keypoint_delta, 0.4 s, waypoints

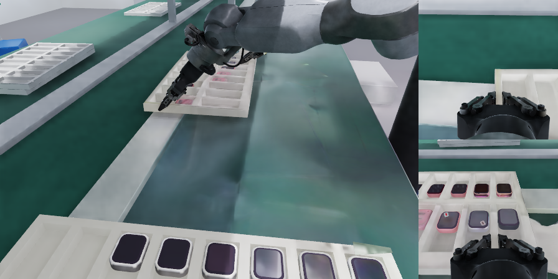R 115 383 1162, -78 61 13, 16 0 99, 14. L -139 379 770, -64 76 12, 17 -1 99, 13. Camera 425, -1 54 84, 100 1 0

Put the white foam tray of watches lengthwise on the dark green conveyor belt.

R469501499501499520498498492 L458501508497501489501500515
